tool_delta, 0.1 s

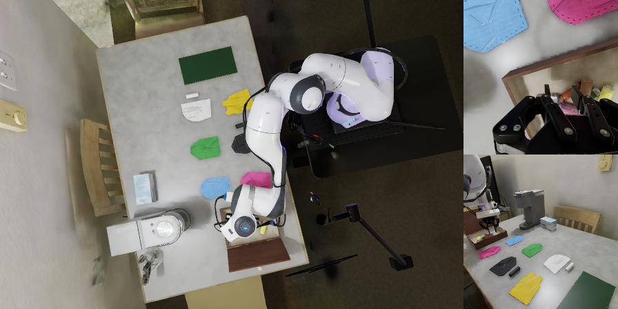R 43 1347 -135, 0 100 -1, 99 0 -15, 40. Camera 1414, 0 99 10, 100 0 0

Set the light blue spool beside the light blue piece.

R498491506500500498499
